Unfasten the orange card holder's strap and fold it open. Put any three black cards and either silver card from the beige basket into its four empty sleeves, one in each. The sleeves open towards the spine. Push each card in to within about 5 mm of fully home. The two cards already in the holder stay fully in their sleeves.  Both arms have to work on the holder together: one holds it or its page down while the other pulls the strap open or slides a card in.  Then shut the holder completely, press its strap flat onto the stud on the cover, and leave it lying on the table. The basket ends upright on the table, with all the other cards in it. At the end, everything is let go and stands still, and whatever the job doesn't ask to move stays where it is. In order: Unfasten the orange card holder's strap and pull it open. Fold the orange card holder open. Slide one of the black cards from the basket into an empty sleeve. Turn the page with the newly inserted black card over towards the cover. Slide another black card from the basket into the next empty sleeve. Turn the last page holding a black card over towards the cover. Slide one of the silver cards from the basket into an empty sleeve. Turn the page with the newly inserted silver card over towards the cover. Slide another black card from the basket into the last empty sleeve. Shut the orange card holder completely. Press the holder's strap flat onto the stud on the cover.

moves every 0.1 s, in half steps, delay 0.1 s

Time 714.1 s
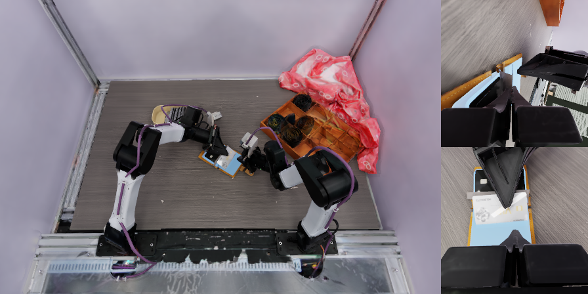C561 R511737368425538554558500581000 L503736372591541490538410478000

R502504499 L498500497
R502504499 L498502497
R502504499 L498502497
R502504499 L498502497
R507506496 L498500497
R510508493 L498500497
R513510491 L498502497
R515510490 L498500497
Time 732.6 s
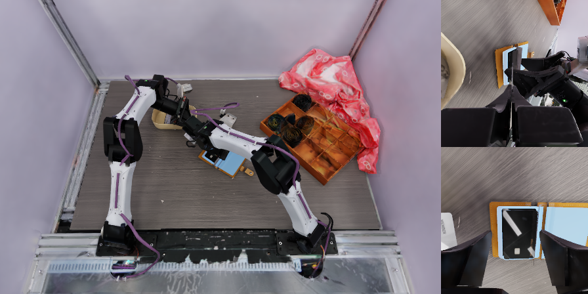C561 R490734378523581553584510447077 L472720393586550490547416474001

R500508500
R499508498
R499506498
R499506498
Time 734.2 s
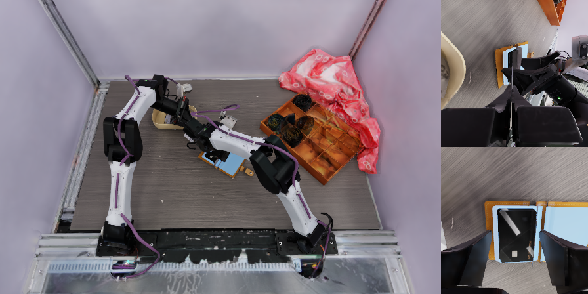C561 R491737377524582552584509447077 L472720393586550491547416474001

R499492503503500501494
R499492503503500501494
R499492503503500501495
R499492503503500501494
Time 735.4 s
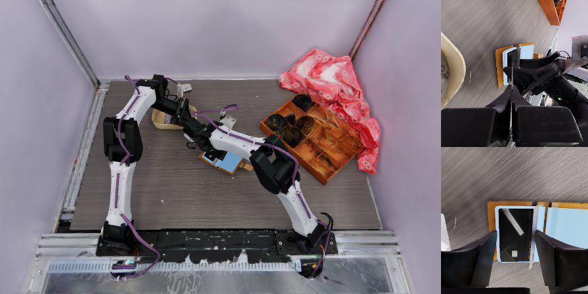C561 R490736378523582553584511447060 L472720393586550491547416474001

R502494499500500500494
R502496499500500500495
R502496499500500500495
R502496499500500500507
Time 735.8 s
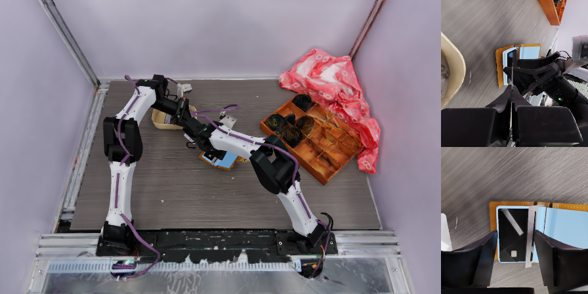C561 R490736378522582553584511447058 L472720393586550491547416474001

R502496499
R502496499
R502496499
R502496499
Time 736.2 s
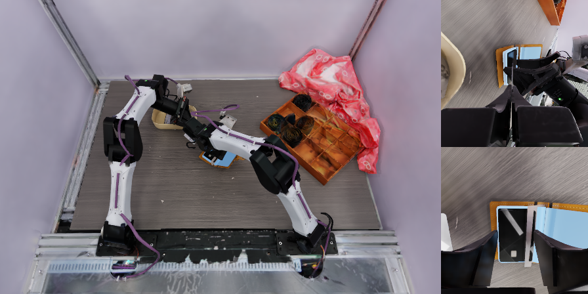C561 R490736378523582553584511447058 L472720393586550491547416474000

hold
hold
R498496501
R497496502
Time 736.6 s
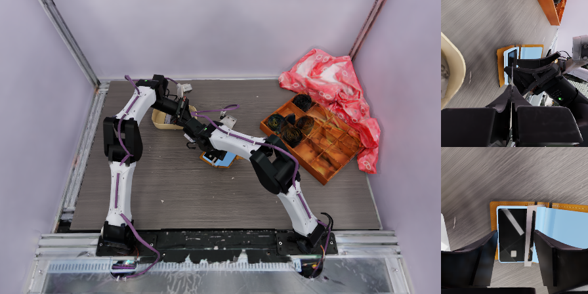C561 R490736377523582553584510447058 L472720393586550491547416474001

R497498502
R497498502
R497498502
hold
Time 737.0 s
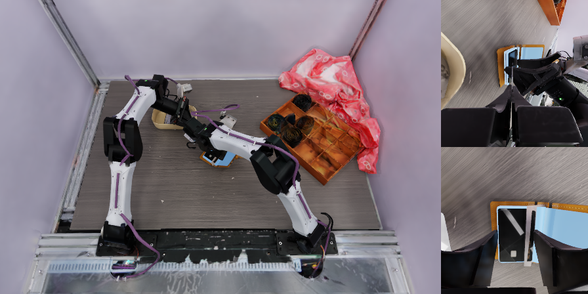C561 R490736377523582553584510447058 L472720393586550491547416474001

hold
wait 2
R500498500504500507500
R502494499510500515500
R502492499514500522500
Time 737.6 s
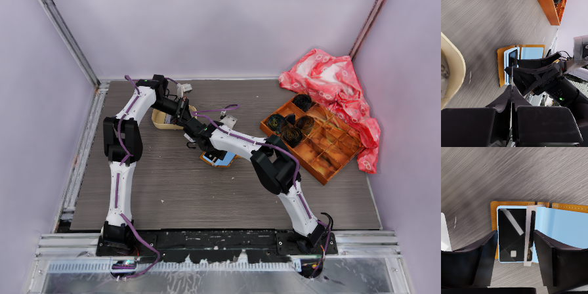C561 R491736377522581554584512447058 L472720393586550491547416474000

R495488503519500529500
R488488510519500533500
R484492515520500535500
R485492517518500536500
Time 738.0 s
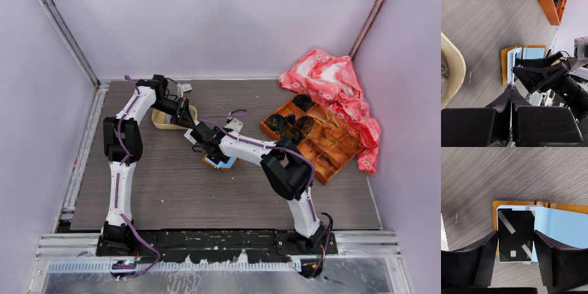C561 R493734375514579559582524449057 L472720393586550491547416474001

R483492518520500537500
R483490518522500538507
R483488518522500538500
R483488518522500538500
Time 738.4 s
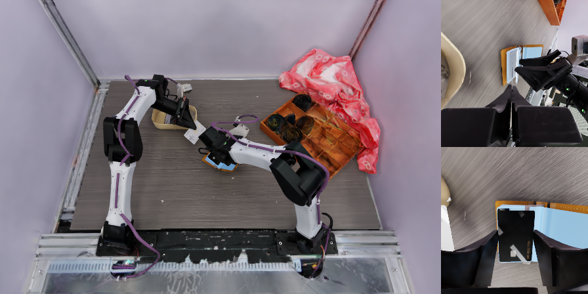C561 R494733374504575566578539451057 L472720393586550491547416474001

R481486519521500539500
R480488520516498532500
R478488521512498523500
R476490522509500518500
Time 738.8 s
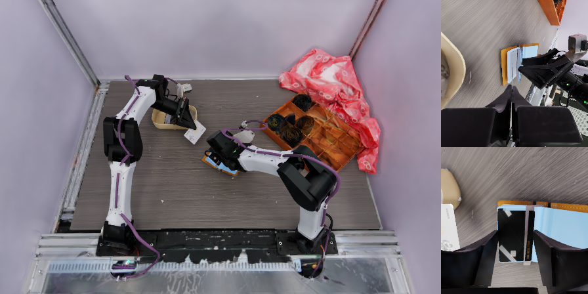C561 R494733374496571570574550454057 L472720393586550491547416474001

R479492519507500515500
R484496515505500511500
R484498513504500509500
R488500510503500508500
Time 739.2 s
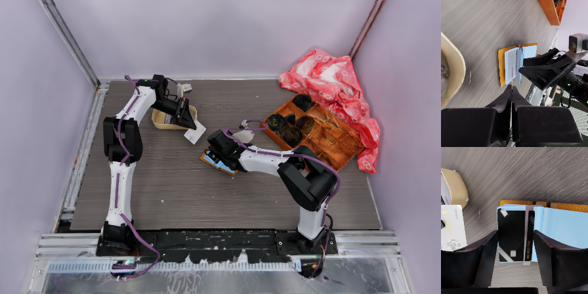C561 R492731376493569572572553456057 L472720393586550491547416474001

R493504507502500506500
R496506505
R500510500
R502512499
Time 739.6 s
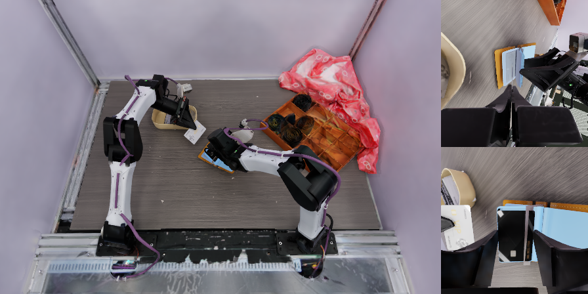C561 R491730377491567573570557457057 L472720393586550491547416474001

R502512496
R502512496
R502512496
R503512498
R503510498
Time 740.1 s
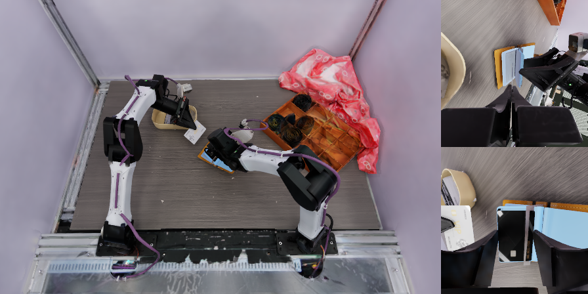C561 R491731377491568573570557456057 L472720393586550491547416474001

R503506498
R503504498
R503502498
R503502498
hold
R505500497503500505500 L508506495
R507498496508500512500 L515512490
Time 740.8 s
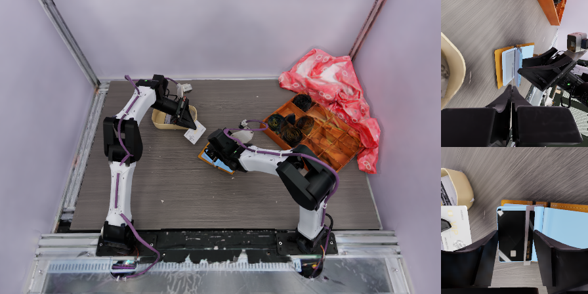C561 R491732377491568573570556456057 L472720393586550491547416474000

R507494496512500518500 L522516486
R505484497514500525500 L527520483
R508482495514500525500 L531522482
R507482496514498525500 L538524478
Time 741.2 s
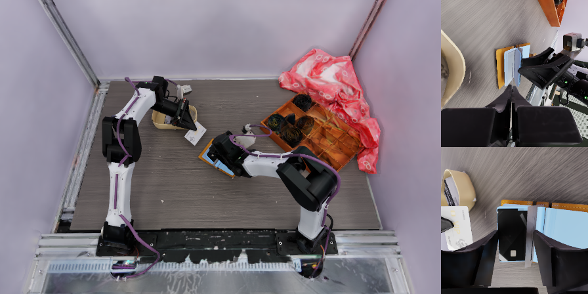C561 R492733376485563577564565459057 L473721391586550492547415475001

R508480497516498525500 L541522478
R508482497516498525500 L539520479
R508482497516500525500 L538518482
R508482497515500523500 L536516482
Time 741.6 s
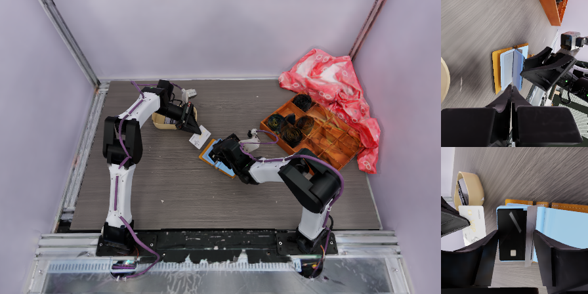C561 R493732375477554581555576465056 L477723388586550491546415475000

R508484497514500522500 L536514482
R508486497513500520500 L533514481
R508486497512500518500 L530514483
R504488500509500513500 L526514485
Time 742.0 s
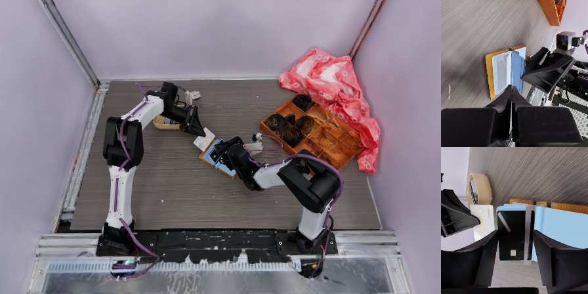C561 R494731375473547584547583470056 L481723386587549491546415474001

R501490502505500508500 L525516486
R498492504 L523516485
R498494504 L521516484
R498492504 L516516487
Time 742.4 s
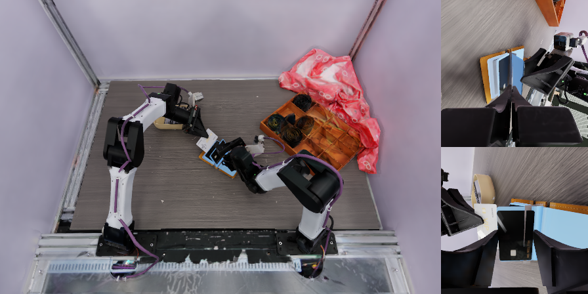C561 R494731374472545585546584471056 L484723385587549491545415475001

R498494504 L512516492
R498494504 L508516495
R498494504 L507516493
R498494504 L506516491
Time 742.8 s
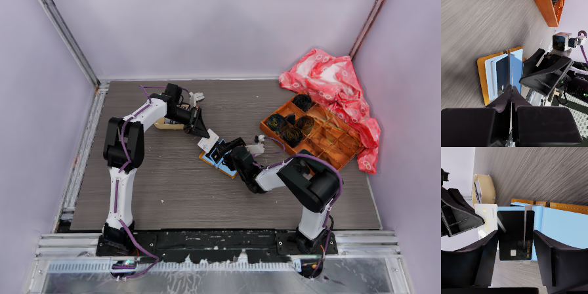C561 R494730375471544585545585471056 L485723385587548491545414474001

R498494501 L505516492
R498494501 L502512496
R498494501 L500506500
R498496501 L498504501
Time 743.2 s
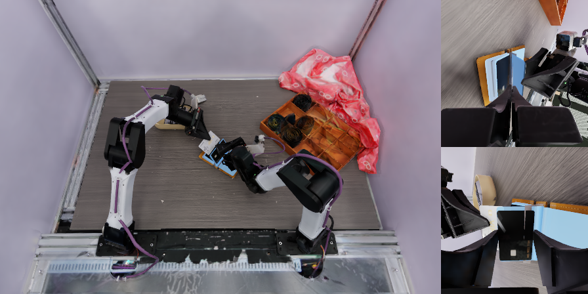C561 R494730375471544585544585471056 L486725384586550491547415474001

R498496501
hold
hold
hold
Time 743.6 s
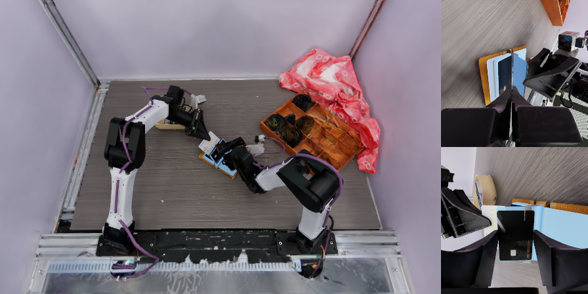C561 R494730375471544585544585471056 L485725384586551491547416474001

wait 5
L487496509
L471492519
R495498503492500488500 L460488526
R492502505485500477500 L451488534
R490504507478500466500 L444500531
R491504504476500459500 L446516523491502501500
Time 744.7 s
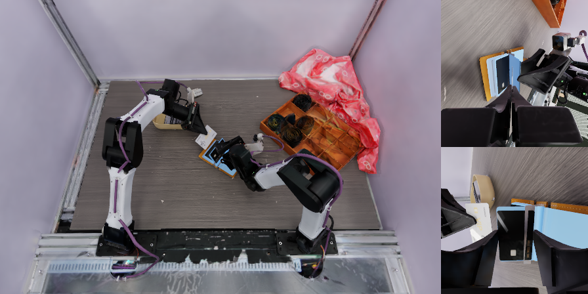C561 R493730377473549583548581467056 L480718389586551495547417469001

R499512498474500453500 L449530514486504500500
R503518491473500451500 L454532511484504501500
R506522484476498456500 L464530504484504498500
R510534482474500453500 L476528496486504497500
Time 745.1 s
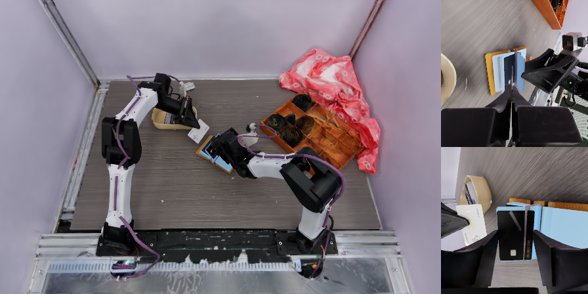C561 R490727379481559578559571461056 L474718394585552495548418469001

R511544481471500447500 L486528490486504497500
R508544483469500441516 L495528492486504497500
R508536483469498441516 L497526495488502496500
R513534480468498440512 L498528497488502496500
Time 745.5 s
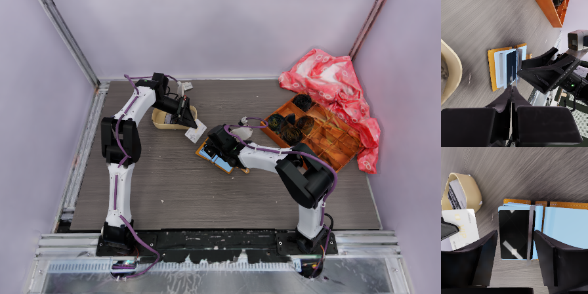C561 R488729381491569572569556454071 L473718393585552494548418469001

R521536477467498438500 L497530495488502496500
R528540473467498438506 L498526497490502495500
R535544465467498438506 L498516497492500495500
R539542461466498441505
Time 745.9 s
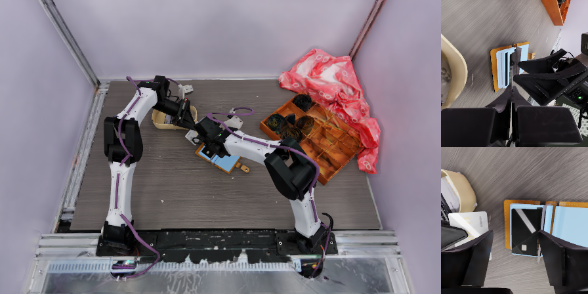C561 R486731383504577564577538449077 L472723393585552491548416473001

R535534463469498441500 L501490502
R537532462474496453500 L503490501
R537530462481496460500 L503492501
R537528462485496469500 L504492500
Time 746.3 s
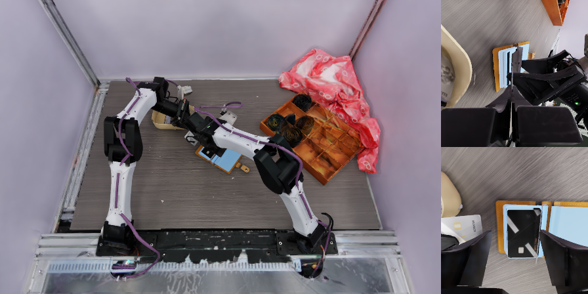C561 R486733382515581557581522447077 L472722393586550491547415474001

R531524468488496474500 L503494501
R528520473492496477500 L502494499
R524516475493496478500 L500496500
R524516475493496478500 L500494500
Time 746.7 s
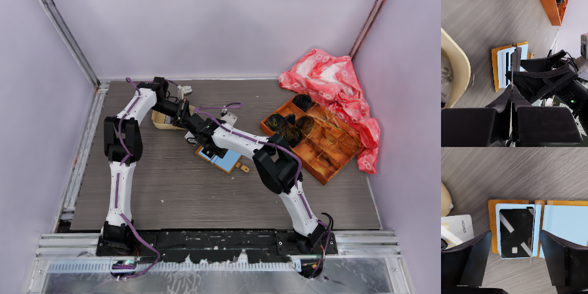C561 R488734381517582555582520446077 L472722393586550491546415474001

R524516475493496478500 L498496501
R521514477492498481500 L498496501
R518512484495498484500 L498496501
R513506491496500491500 L500496500
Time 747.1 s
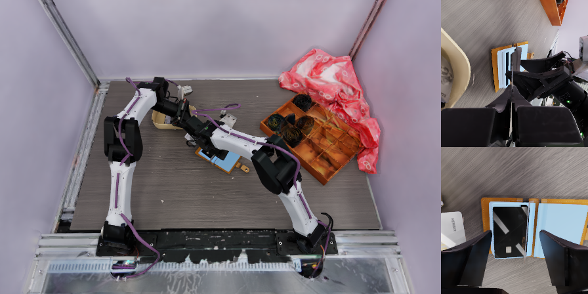C561 R489735379521581554584514447078 L472722393586550491546415474001

R509500496498500494500 L500496500
R509500496 L500496500
R506500498 L498496501
hold
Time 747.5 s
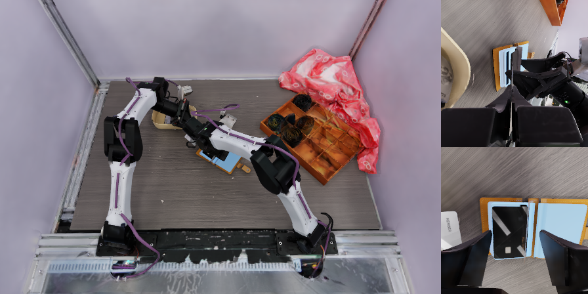C561 R490735378523581554584511447078 L472722393586550491546415474001

hold
hold
hold
hold
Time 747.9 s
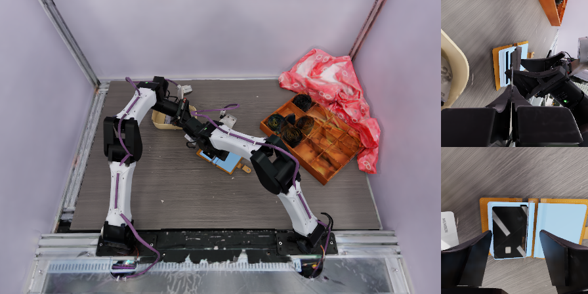C561 R490735378523581554584511447078 L472721393586550491546415473000

L500504500
L500504500
L500504500
R498494501 L494504506
R498488501 L490504511
R494488506 L486504516
R490488511 L486506519
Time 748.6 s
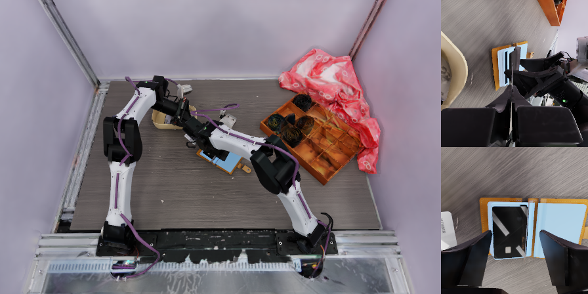C561 R490735378524581553584510447078 L472719394586550492546416472001

R490492511 L484520513
R487494513 L487536506492502503500
R486496516 L492546498488502503500
R484494520503500505500 L494544499489502502500
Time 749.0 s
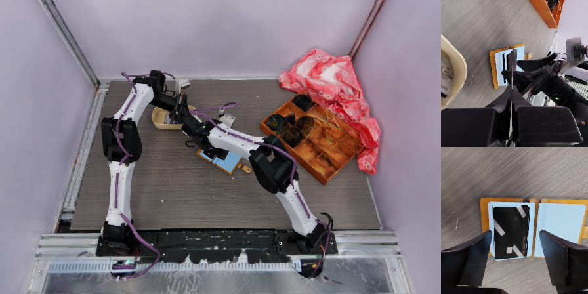C561 R490735379525582552585508447078 L471717396587550493546416470001

R486496516503500505500 L496540498492502503500
R490498511503500505500 L494536499494502502500
R492498510504502507500 L496532500494502502500
R492498510504502507500 L496524500
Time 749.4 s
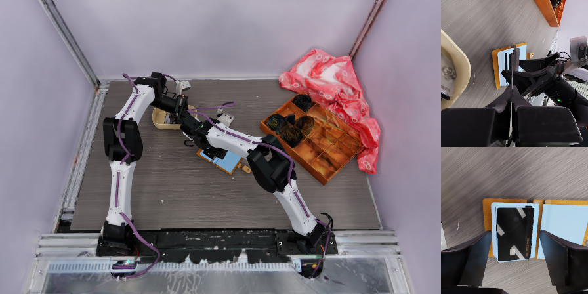C561 R489736379525582552585507448078 L471720395586550491546416472001

R492498510504502507500 L497510502
R493500507503502505500
R493500507503502505500 L498492501
R494498509503502505500 L500494500
